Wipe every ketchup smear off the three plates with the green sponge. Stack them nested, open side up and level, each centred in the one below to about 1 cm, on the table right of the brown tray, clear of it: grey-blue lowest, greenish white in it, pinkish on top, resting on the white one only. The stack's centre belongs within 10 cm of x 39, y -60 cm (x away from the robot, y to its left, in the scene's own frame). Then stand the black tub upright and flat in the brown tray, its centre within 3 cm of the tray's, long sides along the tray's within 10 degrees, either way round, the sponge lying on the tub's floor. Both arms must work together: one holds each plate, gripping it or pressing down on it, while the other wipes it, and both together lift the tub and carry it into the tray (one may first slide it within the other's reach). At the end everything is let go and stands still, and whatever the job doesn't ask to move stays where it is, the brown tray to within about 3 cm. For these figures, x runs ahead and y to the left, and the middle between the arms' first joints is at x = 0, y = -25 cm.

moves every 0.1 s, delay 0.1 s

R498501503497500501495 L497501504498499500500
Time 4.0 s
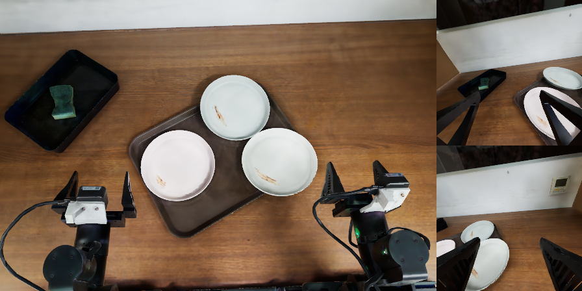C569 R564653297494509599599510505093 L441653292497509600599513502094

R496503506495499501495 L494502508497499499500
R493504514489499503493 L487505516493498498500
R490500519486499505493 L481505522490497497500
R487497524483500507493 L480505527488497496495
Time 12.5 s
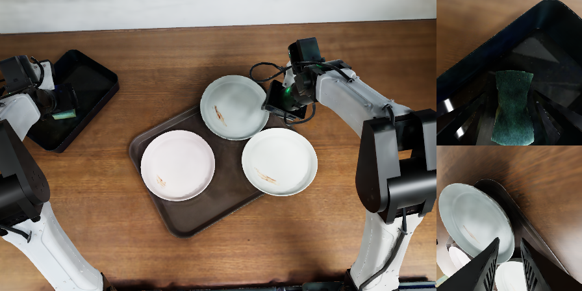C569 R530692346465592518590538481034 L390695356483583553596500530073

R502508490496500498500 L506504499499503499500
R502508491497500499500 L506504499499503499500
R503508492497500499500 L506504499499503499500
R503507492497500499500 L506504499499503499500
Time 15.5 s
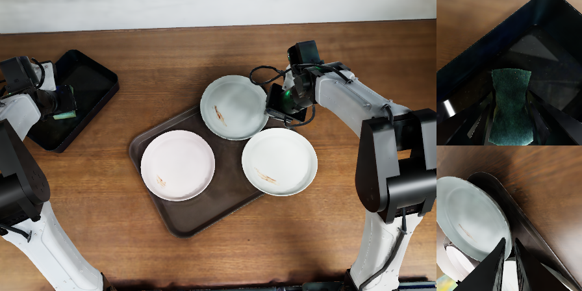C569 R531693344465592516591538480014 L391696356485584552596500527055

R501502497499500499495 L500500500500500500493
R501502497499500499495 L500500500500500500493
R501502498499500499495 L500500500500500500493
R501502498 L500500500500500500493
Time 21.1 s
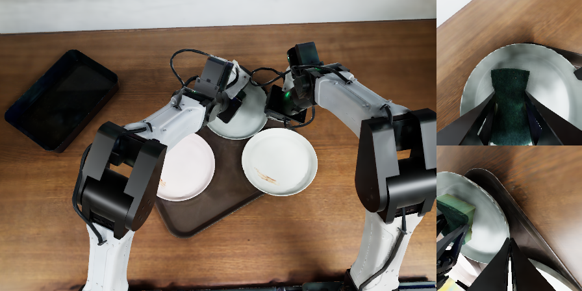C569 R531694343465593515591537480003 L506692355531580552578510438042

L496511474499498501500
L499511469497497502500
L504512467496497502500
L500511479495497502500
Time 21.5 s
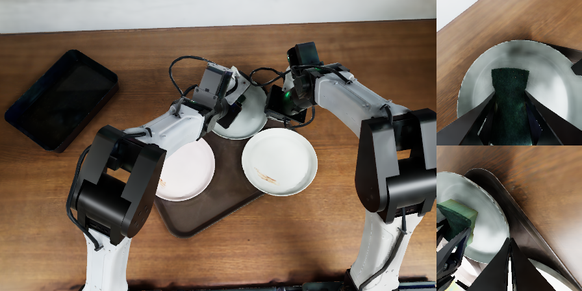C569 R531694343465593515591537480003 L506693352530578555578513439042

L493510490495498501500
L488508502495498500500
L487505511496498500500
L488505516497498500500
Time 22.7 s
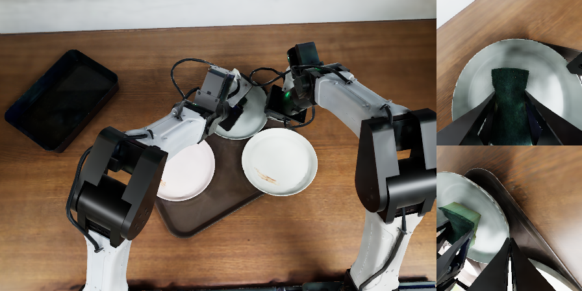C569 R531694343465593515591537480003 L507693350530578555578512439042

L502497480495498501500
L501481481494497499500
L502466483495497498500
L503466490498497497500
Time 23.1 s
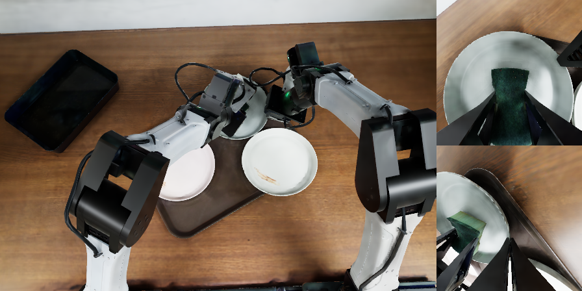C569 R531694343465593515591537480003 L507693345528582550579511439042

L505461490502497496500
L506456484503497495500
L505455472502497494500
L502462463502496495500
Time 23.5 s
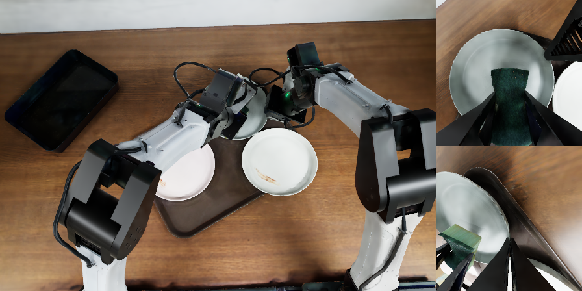C569 R531694343465593515591537480003 L507687340527584547579508440042

L498472458500496496500
L496478457499495496500
L495478459500495496500
L495478464501495496500
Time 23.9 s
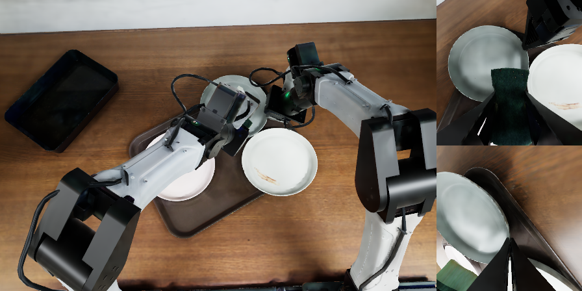C569 R531694343465593515591537480003 L508681326530584545580504440042

L495480472501495497500
L495483477501495498500
L495485480501495498500
L495486482501495498500
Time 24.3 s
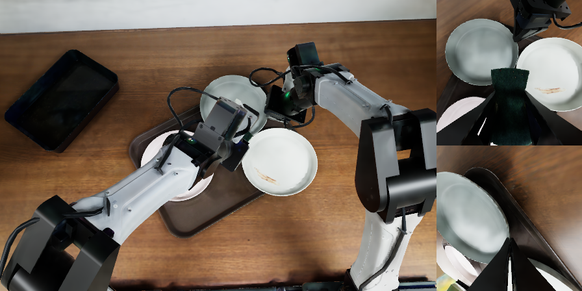C569 R531694343465593515591537480003 L507678317531584544581502441042

L496486485502496498500
L495487488502496498500
L495489490502496499500
L495489490502496499500
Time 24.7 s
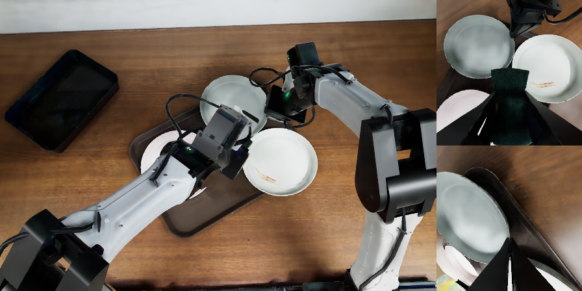C569 R531694343465593515591537480003 L507676313531584544582500442042

L496489490502497499500
L496489489502497499500
L496489491502497498500
L496490493502497499500
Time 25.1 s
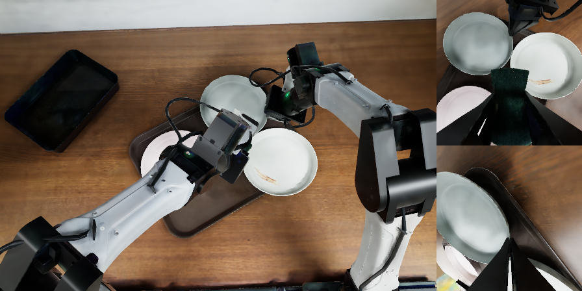C569 R531694343465593515591537480003 L507676310530585544582500443042

L496490495502497499500
L496491496503497499500
L496490497503497499500
L496490498503498499500
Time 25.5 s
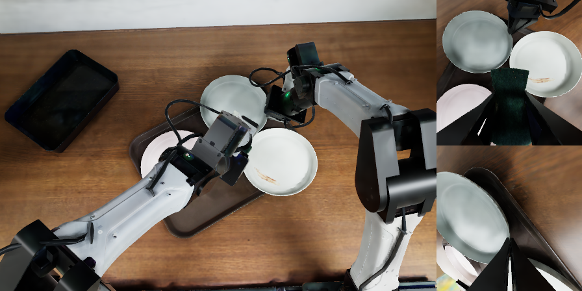C569 R531694343465593515591537480003 L507676309530585543582500443042

L497490498503498499500
L497490498503498499500
L497490498503498498500
L497490498503498498500
L497490498503498499500
L497490499503498498500
L498490499503498498500
L497490498503498499500
L497490499503498498500
L497490499503498498500
L497490498503498498500
L497490498503498498500
L498490499503498498500
L498489499503498498500
L498489499503498498500
L498489499503498498500
L498489499503498498500
L498489499503498498500
L498491499503498499500
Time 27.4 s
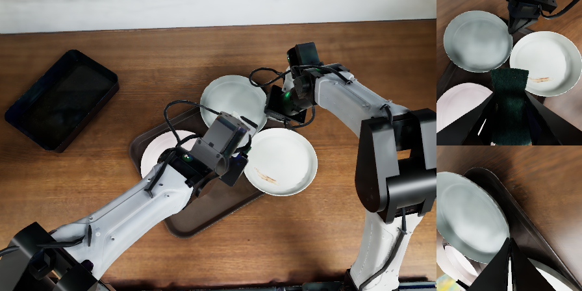C569 R531694343465593515591537480003 L506674309531584544583500444042

L498496499
hold
hold
hold
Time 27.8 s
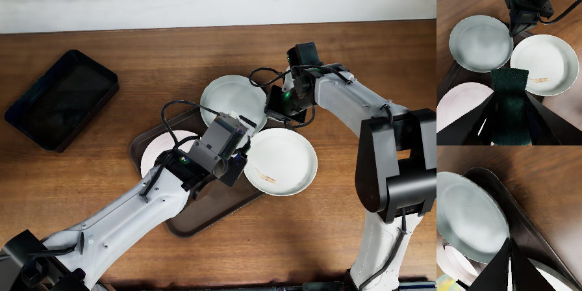C569 R531694343465593515591537480003 L506673309530584546583500445042

hold
hold
hold
hold
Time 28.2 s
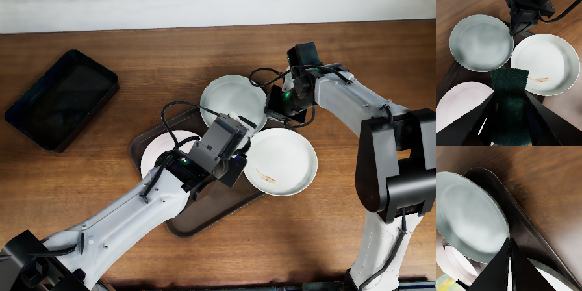C569 R531694343465593515591537480003 L506673309530584546583500445042

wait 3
R499496502
R498492503
R497481506500500499500
R495471509
R499462513502500500500
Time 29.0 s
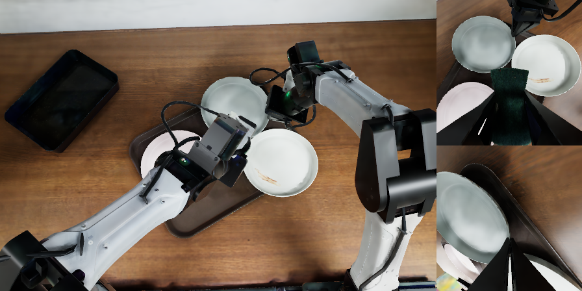C569 R531692342467594512591535479003 L506673309530583546583501445042

R502457512
R512460509503500501500
R521463506504500501500
R532466504505499501500
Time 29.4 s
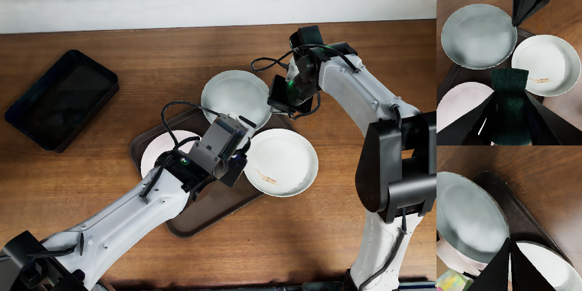C569 R533684342469595508592532476003 L506673309530583546583501445041

R538466504506499501500
R538468503507497501500
R537472502507496502500
R537478500507496502500
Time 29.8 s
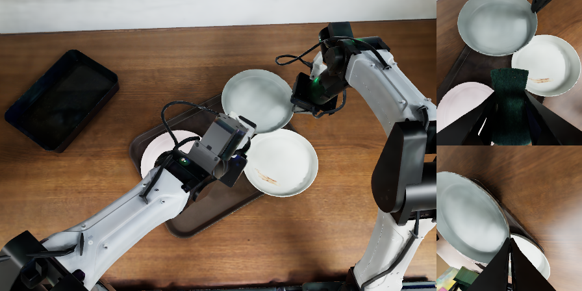C569 R546680340470595506591530473003 L506673309530583546583501445041

R537483498506496502500
R537488494505496502500
R536493490503495502500
R536496488502495502500
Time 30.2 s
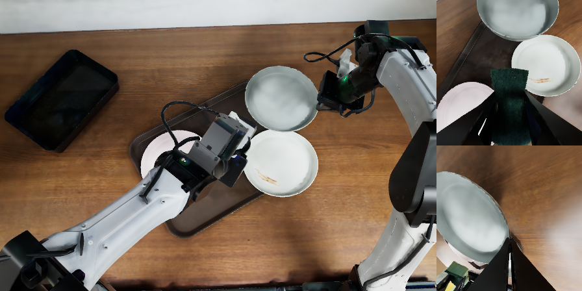C569 R561679340471595509592530474003 L506673309530583546583501445041

R536497488502495502500
R536497489502496502500
R536499489502496501500
R536501489502496501500
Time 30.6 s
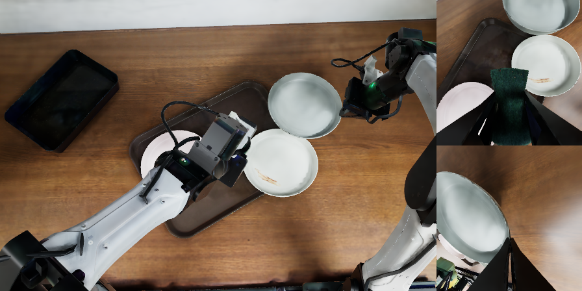C569 R575680337472596507592529473003 L506673309530583546583501445041

R536503488501495501500
R537505488500495501500
R538508489500495501500
R539512493500496501500
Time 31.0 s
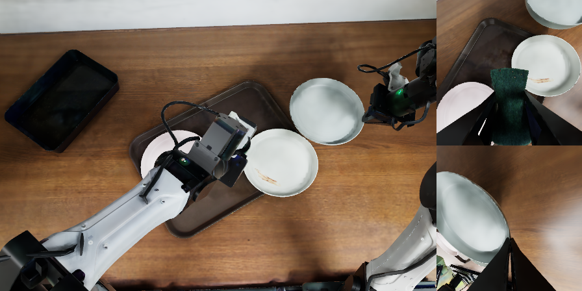C569 R588680332471596507592529473003 L506673309530583546583501445041

R539514495501496500500
R537515497502496500500
R532515498502496500500
R524512501502496500500
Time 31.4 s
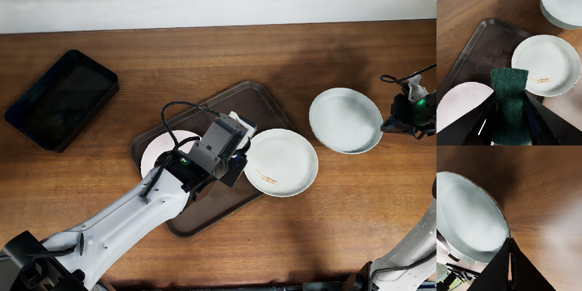C569 R600685329471596505592529473003 L506673309530583546583501445041

R518512502502496500500
R514512503503496500500
R513512503503497500500
R512511503503498500500
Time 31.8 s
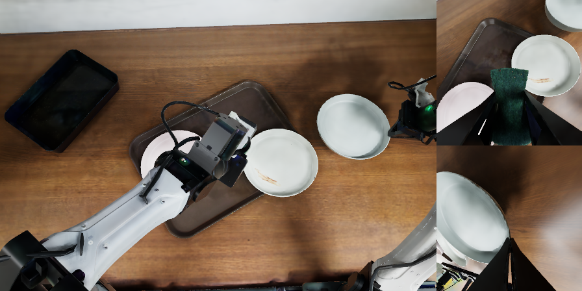C569 R606689327471596504592529474003 L506673309530583546583501445041

R508511502
R505512502
R503513501
R503513500
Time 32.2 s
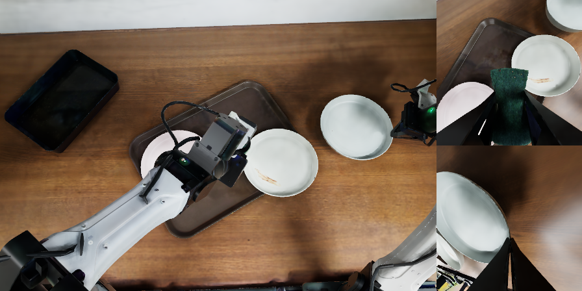C569 R608691328472596506593529475003 L506673309530583546583501445041

R502514498
R501514498
R499512497
R499510497
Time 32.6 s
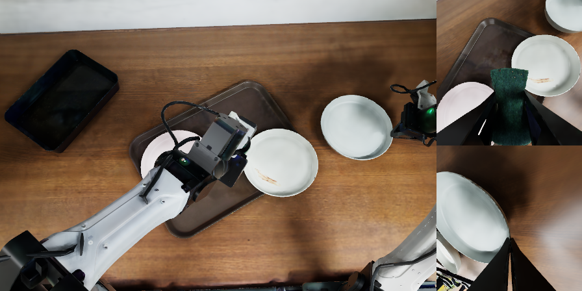C569 R609693329472596507593528476003 L506673309530583546583501445041

R499509497
R499509497
R499509497
R499508497
R499508497
R499508498
R499508498
R499508497
R499508497
R499508498
R499508497
R499508498
R499508497
R499508498
R499508497
R499508498
R499508497
R499508497
R499508498
R499508498
R499508498
R499508498
R499508498
R499506497
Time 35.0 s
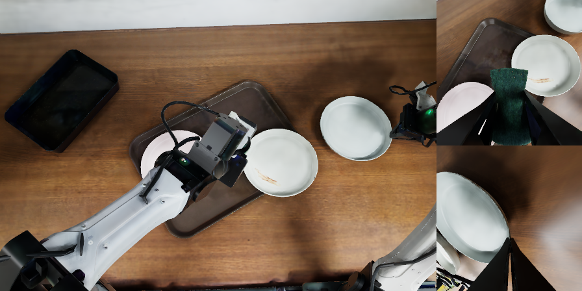C569 R609694328472596506593529476003 L506673309530583546583501445041

R499504498
R499504498
R499504498
R499503498
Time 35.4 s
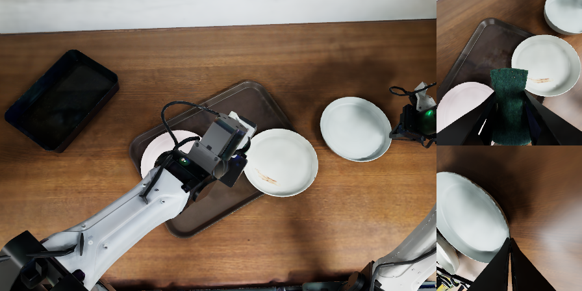C569 R609694328472596507593529477003 L506673309530583546583501445041

R499504498499500501514 L504500500
R499503498499500501511 L508500499499499499500
R499503498499500501506 L518500498498498499500
L525500499497497498500
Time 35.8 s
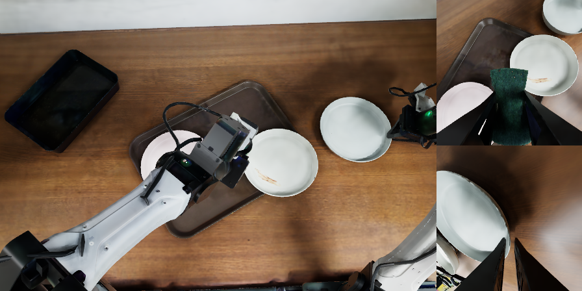C569 R609695328471596506593530477014 L507673308531583546583500445041

R501495499 L535500501496496498500
R502489498 L538502501495495498500
R506480499 L541502501495494498500
R509471502 L541502501495493498500
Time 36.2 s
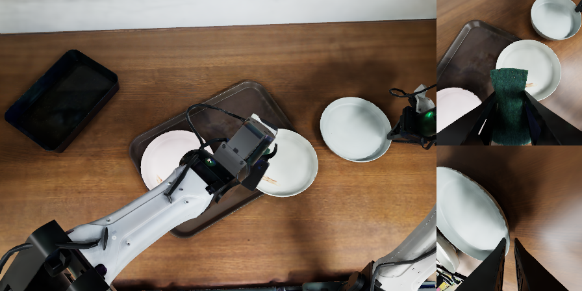C569 R609695326470595504592530476014 L518673306533584543583495445041

R510467507503499498519 L537502502496493498500
R508467509504499497519 L533503502496493498500
R500466506503498497509 L524503503497494499500
R495462503503498496500 L518504504498495500500
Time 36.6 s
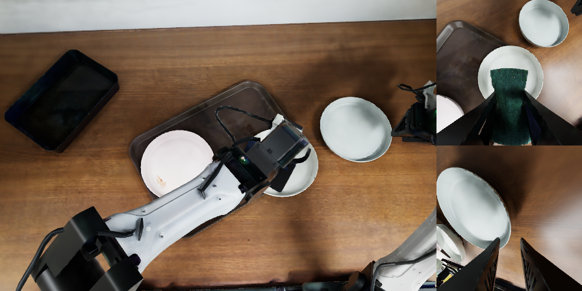C569 R610689326468595502592531475032 L531673304534585540585490448041

R485463500503497495500 L510504505499496501500
R478462499504497494500 L505504506499497501500
R467466495503497494500 L502505505500497502500
R461474491501497496500 L501504505
